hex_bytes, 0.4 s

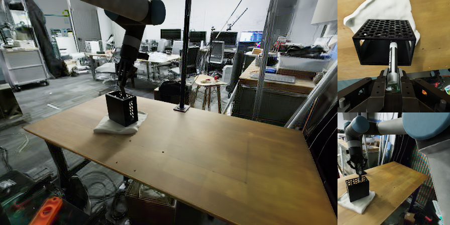R -208 213 731, -27 90 -34, 79 0 -62, 16. Camera 425, 1 44 90, 100 -1 0

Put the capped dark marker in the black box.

8FB7F69F5800800800FFF
